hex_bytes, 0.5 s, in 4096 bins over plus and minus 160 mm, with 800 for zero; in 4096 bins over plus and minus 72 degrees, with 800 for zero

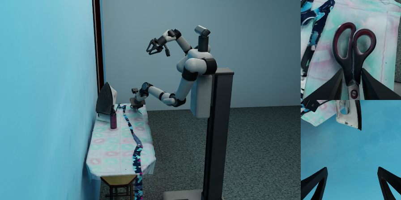R -8 407 2059, -77 63 -12, -21 -42 -88, 75. L -105 825 2100, -18 79 59, 95 -1 30, 28. Camera 861, 0 34 94, 100 0 0

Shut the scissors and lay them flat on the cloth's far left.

8BB5CFC856AE8A9ACD27D4706FD3908747FA761FFF
